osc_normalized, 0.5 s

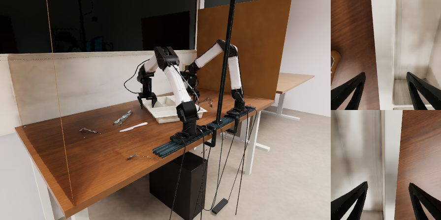R 312 -134 47, 11 -3 -99, -42 -91 -1, 71. L 439 148 45, 10 -4 -99, -43 -90 0, 70. Camera -530 913 428, 69 -66 -31, -69 -72 0

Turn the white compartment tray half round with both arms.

[-0.001, -0.007, 0.000, 0.003, 0.004, -0.013, -0.48, -0.005, -0.007, 0.000, -0.002, 0.002, -0.005, -0.50]
